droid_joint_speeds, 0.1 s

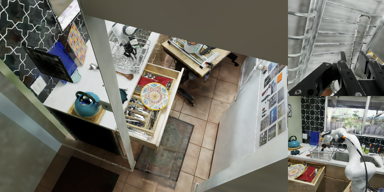R joints -31 40 8 -72 25 92 -75, 645 -160 292, -8 56 -82, -69 56 45, 29. Camera 1392 833 1693, -34 -39 -86, -75 66 -1

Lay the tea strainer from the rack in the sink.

[0.00, 0.02, 0.00, 0.03, 0.01, -0.04, 0.01, 0.71]
